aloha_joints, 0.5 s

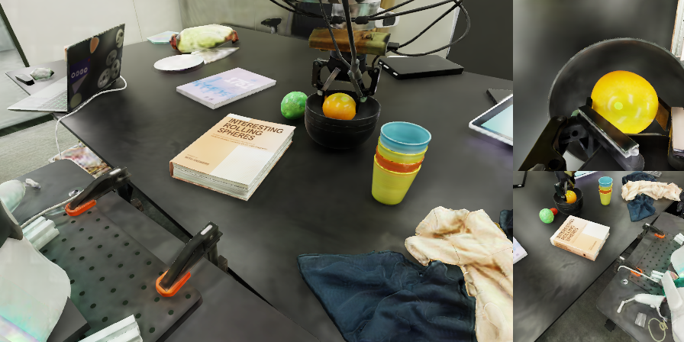R joints -17 47 17 -93 -18 136 -7, 681 -32 92, -1 0 -100, -24 97 1, 74. Camera 53 -320 401, 60 53 -59, 65 -76 -2
[-0.304, 0.813, 0.298, -1.617, -0.315, 2.367, -0.114, 0.84]

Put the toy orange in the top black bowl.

[-0.285, 0.891, 0.285, -1.541, -0.338, 2.378, -0.106, 1.00]
